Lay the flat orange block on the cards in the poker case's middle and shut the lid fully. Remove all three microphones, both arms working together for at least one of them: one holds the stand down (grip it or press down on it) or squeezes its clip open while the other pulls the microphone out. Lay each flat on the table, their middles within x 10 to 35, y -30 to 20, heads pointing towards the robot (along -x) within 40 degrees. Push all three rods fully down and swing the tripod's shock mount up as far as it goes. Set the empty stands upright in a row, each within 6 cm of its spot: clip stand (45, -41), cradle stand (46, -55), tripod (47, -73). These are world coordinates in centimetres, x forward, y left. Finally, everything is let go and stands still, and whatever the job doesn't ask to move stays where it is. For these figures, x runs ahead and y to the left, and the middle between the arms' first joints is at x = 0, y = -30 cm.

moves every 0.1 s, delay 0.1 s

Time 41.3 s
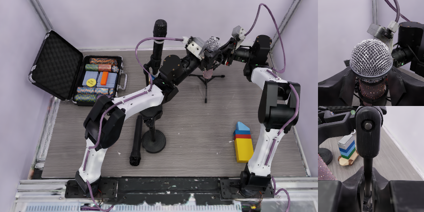C561 R550686420406500535535501594010 L549655401574472561564504423047

R503537498491500500491 L488410482507500493490
R501537497491500500491 L484399479509499492490
R501537497491500500491 L481389477511499490490
R500537497491500500491 L479382475513499489490
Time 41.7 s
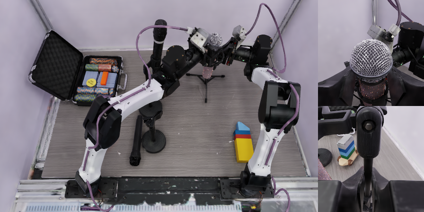C561 R550685420406500535535501594010 L550652402576483563564502423047

R500537497491500500491 L478373473515499488490
R501536497492500500491 L478371473516499487490
R502534498492500500491 L480386474513499490490
R502525500496501500491 L483414476509499493490
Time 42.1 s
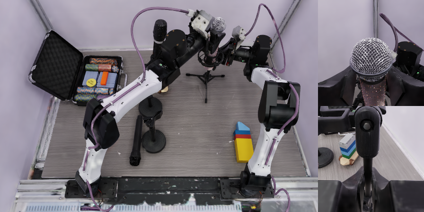C561 R550686419406500533533500594010 L548629401574476563565503424045

R502515501499501499491 L487439480505500497490
R503516502499502499537 L491455483505500497490
R504517503498503499538 L493462486505500496490
R510516500498503500533 L497478489504500497490
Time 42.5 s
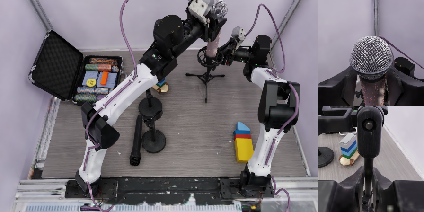C561 R549686419405499532532499595028 L545617398574474562565504424044

R517515497497503500500 L500492492
R529514492497503500500 L501494493
R540513488497503500500 L500492493
R534510488497502500500 L500492493
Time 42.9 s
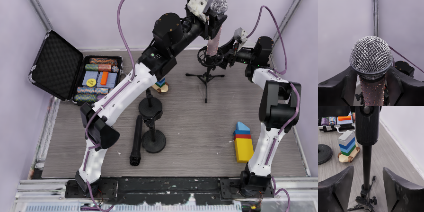C561 R553688419406500533533499594046 L545615397574473562565504424043

R522506489 L500491493
R508503491 L500491493
R501502492 L500491494
R500502493 L500491494
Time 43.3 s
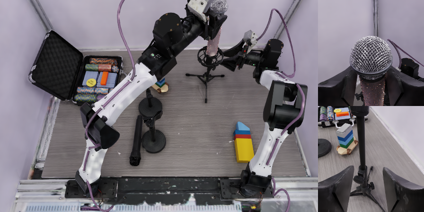C561 R561690417406500535535500594046 L545616397574474562565504424043

R499502494 L500491493
R500502494 L500491493
R499500495 L499491494
R500498496 L499491494
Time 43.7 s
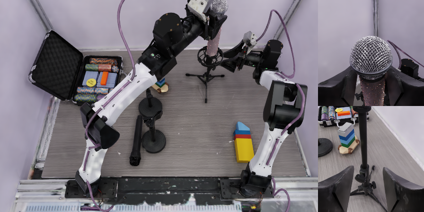C561 R561691417406500534534501594046 L545616397574474562565504424043

R499498496 L499490493503500499490
R500498496 L500491494
R499498496 L499491494
R500498496 L499490493503500498490
R500498496 L499489493503500498490
R500498496 L499490493503500498490
R499498496 L499490493503500498490
R499498496 L499490493503500498490
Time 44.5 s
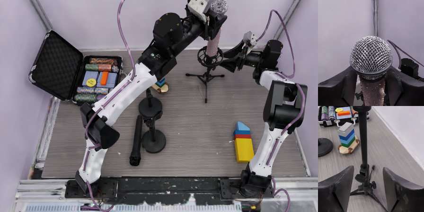C561 R561691417406500534534501594046 L545616397574474562565504424043

R500497497 L499490493503500498490
R500496497 L499490493503500498490
R500496497 L499490494503500498490
R500496497 L498490495503500498490
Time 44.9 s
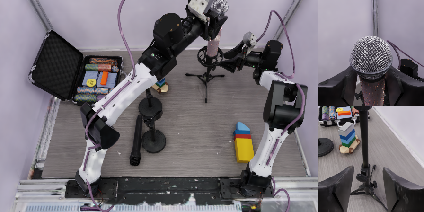C561 R561691416406501534534502594046 L546616397574474562565504424043

R500496498 L497491496
R500497498 L496491497
R500497498 L496492498
R500498499 L496491497
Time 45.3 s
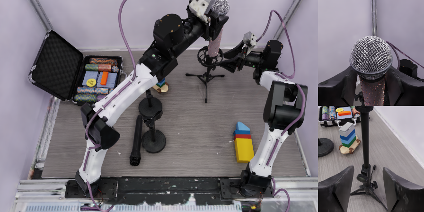C561 R561691416406500534534502594046 L546616396574473561564504424043

R500499499 L496492497
R500498499 L496492497
R500496496505502498500 L494488495503499498490
R500493493510504496500 L492484493504499497490
R501485485521510491500 L485474487506500493490
R503475481532515486500 L478463480509500490490
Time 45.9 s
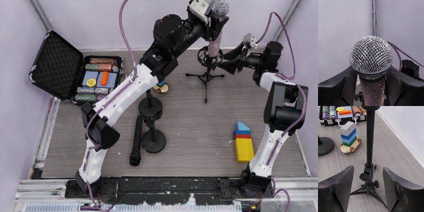C561 R560691413406501535535497593046 L546616397574473561565505424043

R507467479542520479500 L461459471501501487490
R511460481548523474500 L447458465493502485490
R513461483549525470536 L428466459478503483490
R515467484546526468536 L416474456467502481490
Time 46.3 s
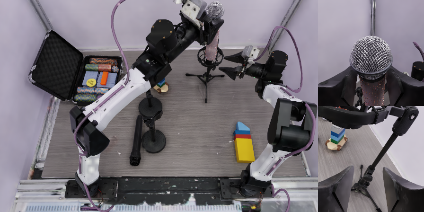C561 R561679402414501551545454577055 L537612388574471561563496422043

R511474485542526465527 L407492460457499482490
R509479486539526463500 L409511464451497484490
R503485488536525461500 L417534468447494486490
R499490489534524459500 L425552473443492488490
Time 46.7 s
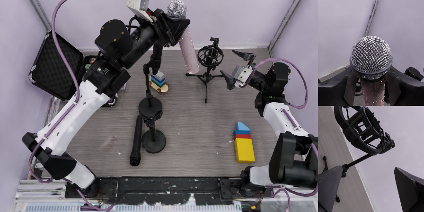C561 R560670394425500566538419544082 L510603376568478570561464429043

R495498494529521461500 L429567476442488489490
R493504498525519463500 L429571476442484489490
R498508504517516472500 L429574474444480489490
R502510507511514479500 L428573471446476488490
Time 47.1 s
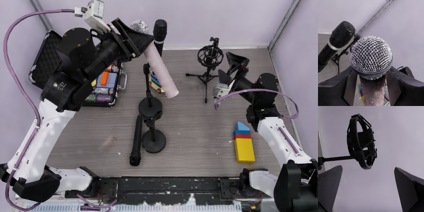C561 R554666389434502575510401511082 L487615368557506582561431462043

R509507509506511488500 L429575471448472488490
R510504508504509493500 L430578470450469488490
R508503506502506497500 L433581471451466488490
R506504505501505498500 L435583470453463487490
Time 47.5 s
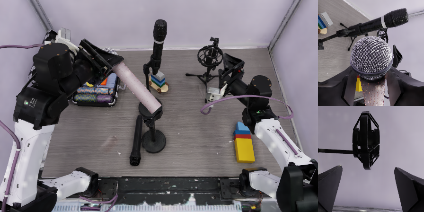C561 R554667390440505580497400504082 L464631360537537585556418511043

R504504504500503499500 L437583470455460487490
R504503504500503500500 L439583469457458487490
R503503504 L442582468459456488490
R503503504 L445581467460455488490
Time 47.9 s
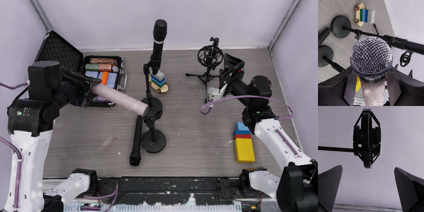C561 R554667390441505581496400503082 L443655352508569572529429564043

R503503504 L448581466462454488490
R503503504 L450580466463453488490
R503503504 L454580464464453489490
R503503504 L457578463465453489490
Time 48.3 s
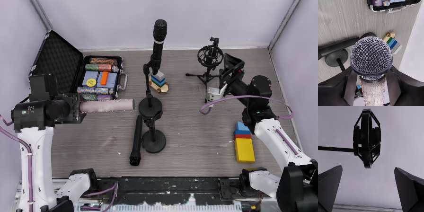C561 R554667390441505581496400503082 L429675346492587549494451587043

R503502504 L460578462465453488490
R502501503 L462579461464452488490
R501500503 L466578459464453487490
R500500502 L470577458464454487490
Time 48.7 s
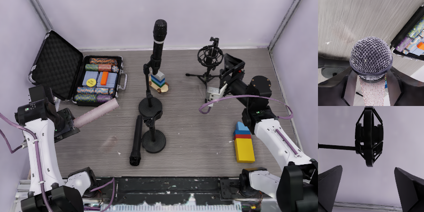C561 R555668390443506582496400504082 L414700337488599510445485583043

R500500502 L475572460468458487490
R500499502 L480565462471462489490
R500499502 L488555468478471491490
R499499502 L494548473482478493490
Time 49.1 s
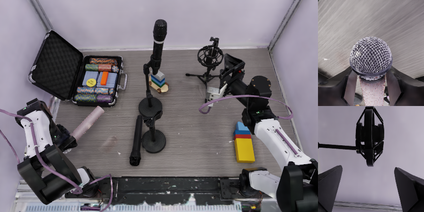C561 R555668390443506582496400504082 L405722329501598481418512556043

R499499502 L500541479487486495490
R500499502 L503536483490491496490
R500499502 L506531484492495497490
R500499502 L506528484492496497490
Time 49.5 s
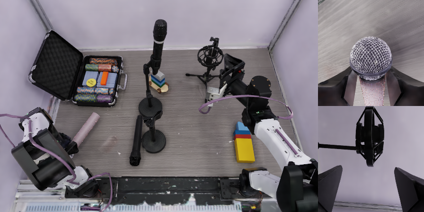C561 R555668390443506582496400504082 L403733328504597477414515548043

R500499502 L507521483492496496490
R500499502 L507516483492497496490
R500499502 L509510482492497495490
L510505480491497495490
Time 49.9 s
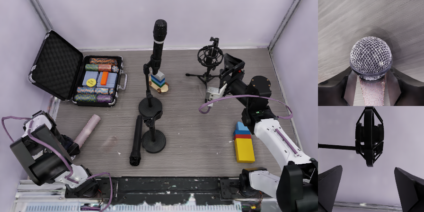C561 R555668391443505582496400503082 L402738329503598479413513548043

L511503479490497494532
L511503478490497494532
L511503478490497494530
L512503478490497494500
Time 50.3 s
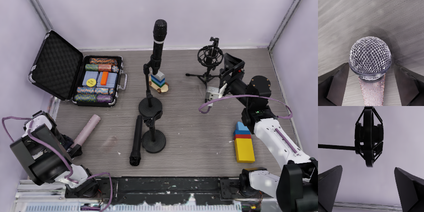C561 R555668391443505582496400503082 L402738329502598479413512548074

L513503478490497494500
L513503477490497494500
L513503477489497494500
L513503476489497493500
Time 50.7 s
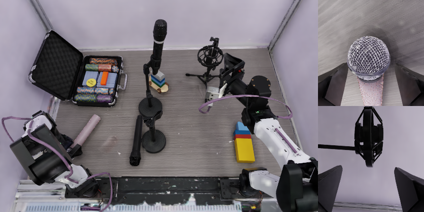C561 R555668391443505582496400503082 L402738330502598480413512548074

L514503476489497493500
L514503476489497493500
L514503476489497493500
L514503476489497493500
L514503476489497493500
L514502477490498494500
L512500480491498495500
L510499483493499496500
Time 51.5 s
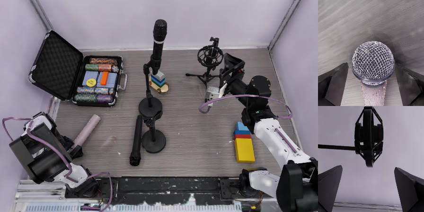C561 R555668391443505582496400503082 L403739328504597477413515546074

L510499483493499496500
R498497505 L507494485493499496500
R495495510501500500500 L505488486493499496500
R489490521502500501500 L501473488493499496500
R483480531505500502500 L496459493494500497500
R479475536506501502500 L492447500498503499500
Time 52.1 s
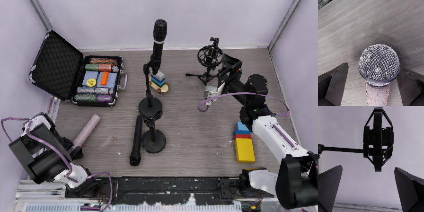C561 R552671395442508581496400507082 L403736326508596473412519544074

R479476536507501502500 L492443501501506500500
R483480530506502502500 L498452501508517503500
R486481525505502502500 L501461503515527505500
R492481516505502501500 L504472507520537509500
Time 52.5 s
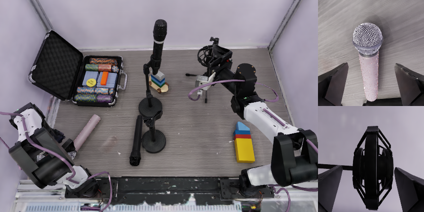C561 R547670404442506581497400506082 L399724330503598479414513549074

R495479510505501501500 L504479513524543512500
R499480505505501501460 L504486520525547515500
R499482504505501501460 L503489526526550518500
R499484503504501501460 L500488532526550522500
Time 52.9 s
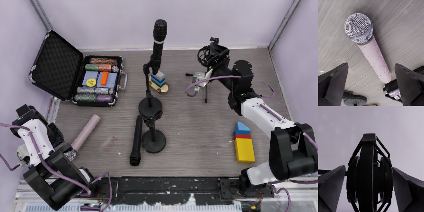C561 R545670407443506582497400505058 L400718331487599502436490576074

R499484503504500501460 L499487537526551525500
R499486503503500501460 L497486542526550529500
R499486503503500501460 L496485546526550532500
R499486503503500501460 L493484550526548535500
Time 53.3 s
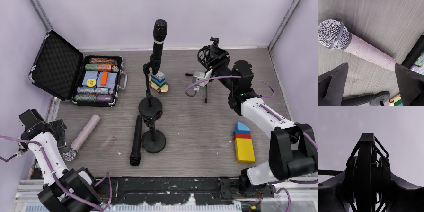C561 R545669407443505582497400504042 L400717339474590535483460590074

R499486503503500501490 L490482554526547539500
R498510501494500501490 L485479559527544543500
R498534498485500501490 L481477563528542546500
R499581484467500500490 L475474567528537549500
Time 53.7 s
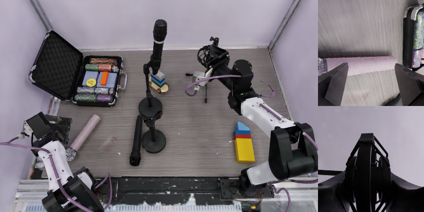C561 R545669408443505582497400504042 L398719350468573561530447579074

R500627471449500500490 L471471569527533550500
R501640467447500501490 L468467570527529550500
R501649463446501501490 L466464569527525550500
R502656461446501502490 L466460563526520547500
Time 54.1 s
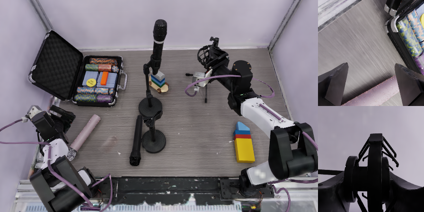C561 R545672407443507582499400508042 L390724364466553578565454560074

R502660459445501502490 L468454559526517544500
R502664457444501503490 L477453547522513536500
R503665454442502503490 L485453536519511528500
R503665452441502504490 L491452528517509521500
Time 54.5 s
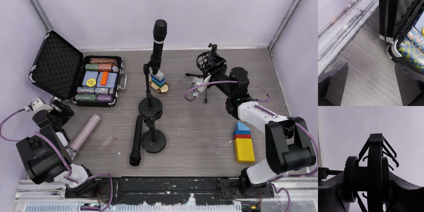C561 R545682407443508582499400510042 L383725373463537585580466549074

R504664450441502504490 L495456523515507516500
R506666444438503503490 L497464520512506513500
R507669437435503502490 L499468517510506510500
R509667430431504501490 L499471516509505509500
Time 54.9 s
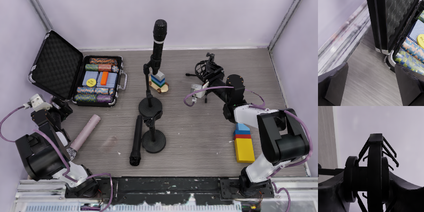C561 R545695406442512581502401516042 L382720376462528588584470545074

R511666422429504499490 L500472515508505509500
R512655423432503498490 L500472515508505508500
R512651424433503497490 L499473515508505508500
R511647424434503498490 L500473515508505508500
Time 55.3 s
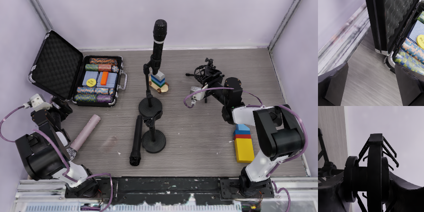C561 R545700406442515580504402521042 L382720376463528589584471545074

R511647424434503498490 L500473515508505508500
R512648424434503498490 L500473515508505508500
R511647424434503498490 L500473515508505508500
R511646424434503498490 L500473515508505508500
R511646424434503498490 L500475513507504507500
R511646424434503498490 L500481510505503505500
R511647424434503498490 L500490504503502503500
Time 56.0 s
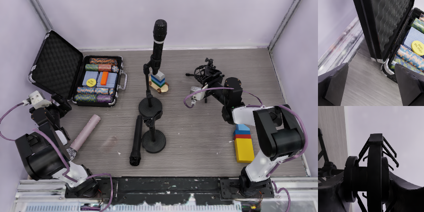C561 R545700406442515580504402521042 L382715379464522591587473541074

R511647424434503498490 L500494501
R511647424434503498490 L501496501
R511646424434503498490 L500497500
R511646424434503498490 L500497500
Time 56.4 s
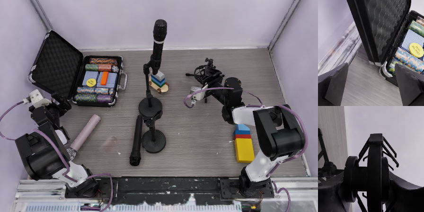C561 R545700406442515580504402521042 L382714380465520592588473539074

R511647424434503498490 L500498500
R512647424434503498490 L500498500
R511647424434503498490 L500498500
R511646424434503498490 L500498500
R511646424434503498490 L500498500
R511646424434503498490
R511647424434503498490 L500498500
R512647424434503498490 L500498500
R511647424434503498490
R511646424434503498490
R511646424434503498490
R510635432439502498490 L498498504
R509624439444502498490 L496497508501499500500
R506592455457501498490 L491496520501498500500
R504563472469500498490 L487499529501497500500
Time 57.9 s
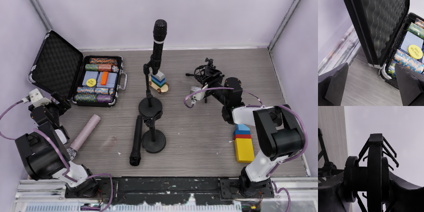C561 R545700406442515580504402521042 L381712382466517592589474538074

R502524484483500498490 L483506535500496499500
R501487495498500499490 L482511535499496498500
R506457500509502499490 L486504528497498502500
R510427504521505499490 L490496523496500506500
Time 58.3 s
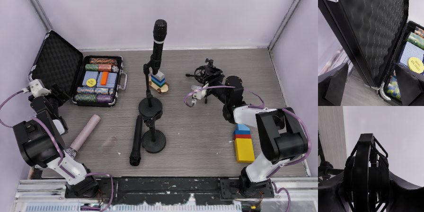C561 R545698406443516580503403522042 L378712393466517593589475537074

R537430507521519499490 L504483511492505513500
R562433510521532500490 L515477504488509519500
R587444511517544500490 L530469501488513524500
R603456510514552501490 L541461501490516527500
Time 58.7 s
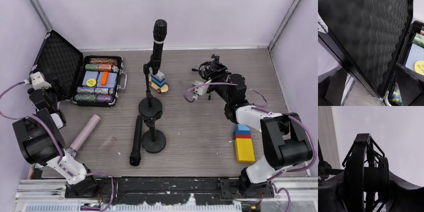C561 R552690407455512588505401516042 L378710396467521592592487536074

R609465507511556501490 L546464501492517529492
R609469504510557502490 L547472501492517529492
R594477503509550501490 L547488497490516528494
R581488503506543501490 L545502494489514527500
